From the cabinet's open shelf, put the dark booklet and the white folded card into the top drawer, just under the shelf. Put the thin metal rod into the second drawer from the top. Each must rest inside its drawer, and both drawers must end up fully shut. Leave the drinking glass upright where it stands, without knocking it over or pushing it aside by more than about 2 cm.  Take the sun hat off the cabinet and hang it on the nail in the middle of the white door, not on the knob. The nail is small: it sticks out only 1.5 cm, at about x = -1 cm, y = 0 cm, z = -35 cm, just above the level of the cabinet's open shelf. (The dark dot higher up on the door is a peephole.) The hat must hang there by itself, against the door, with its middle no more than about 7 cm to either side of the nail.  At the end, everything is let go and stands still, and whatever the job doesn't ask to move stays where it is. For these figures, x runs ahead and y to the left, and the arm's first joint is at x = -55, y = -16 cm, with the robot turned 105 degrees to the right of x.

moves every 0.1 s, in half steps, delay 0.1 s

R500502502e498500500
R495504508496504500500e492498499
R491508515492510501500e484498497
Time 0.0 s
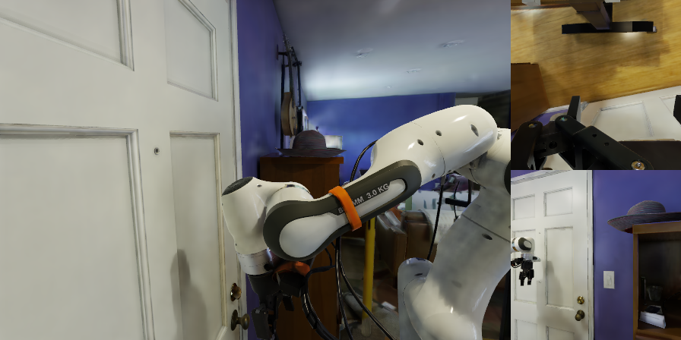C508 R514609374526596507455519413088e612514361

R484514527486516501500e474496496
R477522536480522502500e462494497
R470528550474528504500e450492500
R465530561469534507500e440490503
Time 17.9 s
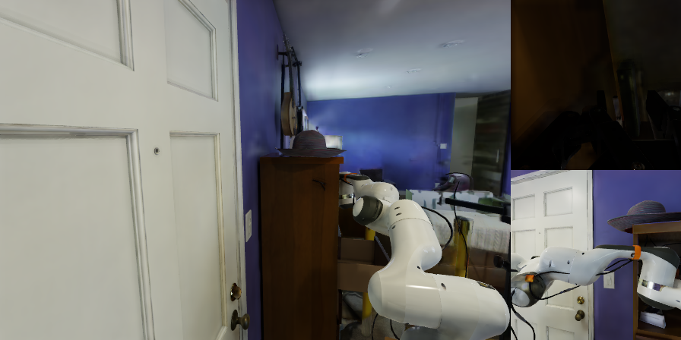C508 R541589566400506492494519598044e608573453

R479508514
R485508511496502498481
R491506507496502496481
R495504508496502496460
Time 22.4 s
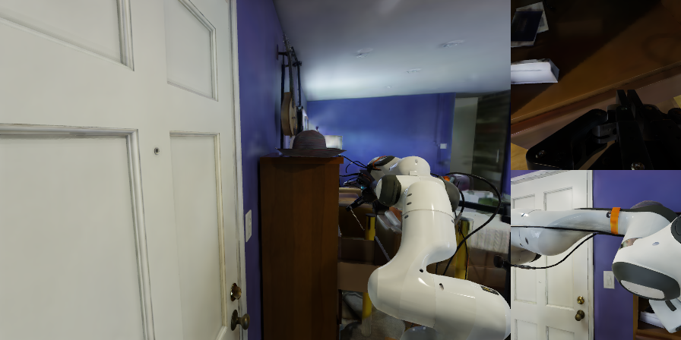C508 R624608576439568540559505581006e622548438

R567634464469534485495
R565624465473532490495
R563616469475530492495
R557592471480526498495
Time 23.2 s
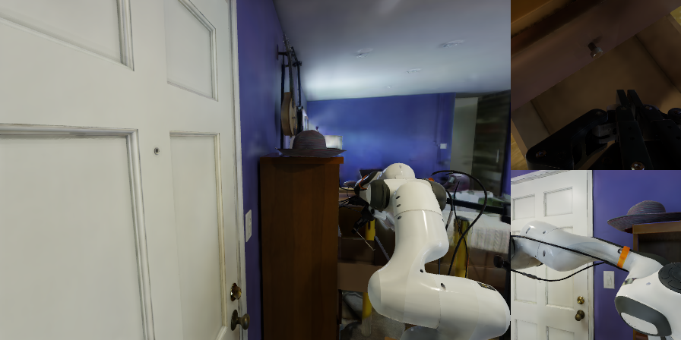C508 R631635575461584537573504569006e617551441

R535508471493510513495
R533508471493510513495
R533508471493510513495
R526506474495508514495
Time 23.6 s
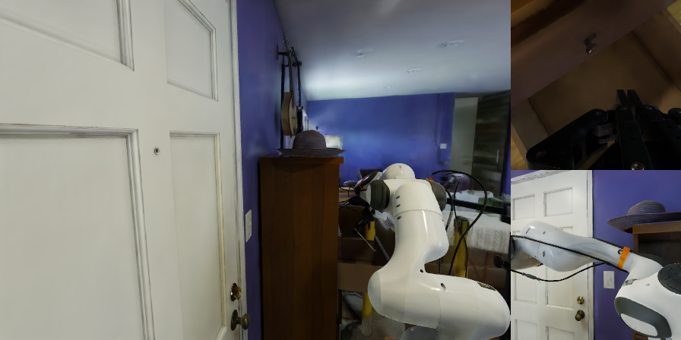C508 R634636574462585537575505566006e618551441

R514500479495504514495
R501496486497500510495
R494494496
R490494501
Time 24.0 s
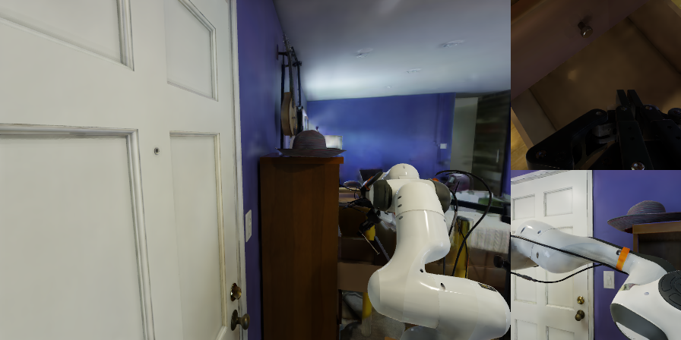C508 R636637571458583536576511564006e619551440

R492494503
R494494503
R496494504
R498496502
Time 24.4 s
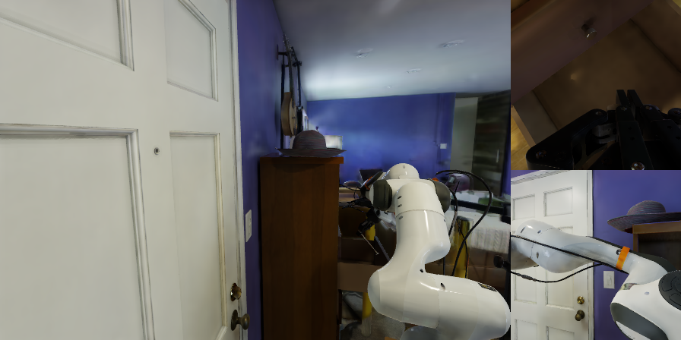C508 R635636571457583536576511564006e619551440

hold
hold
hold
hold
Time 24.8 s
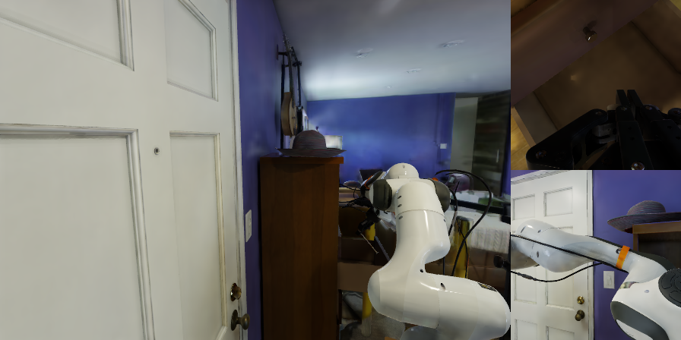C508 R635636571457583536575511565006e619551441

R506550502495506494495
R508596503487514489495
R512642503479522484495
R517670507474528478495
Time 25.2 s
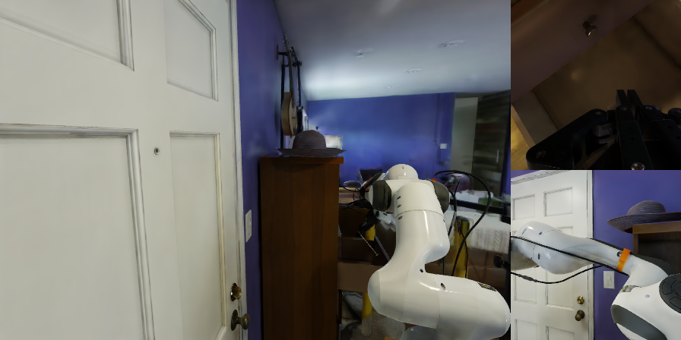C508 R635643570459585534577512563006e618554442

R519680512474530476495
R521674516474530476495
R520650522482524478495
R520628526489518483495
